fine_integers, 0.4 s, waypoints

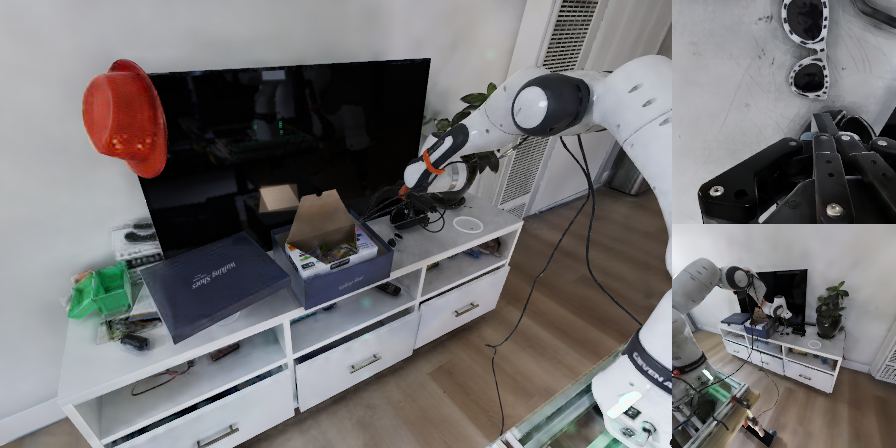R 758 -112 113, 29 0 -96, 89 37 27, 0. Camera -36 621 743, 74 -40 -54, -47 -88 1
75827,-11161,11302,16168,23936,2434,35

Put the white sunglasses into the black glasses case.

76571,-9753,9784,15853,24614,2734,4035
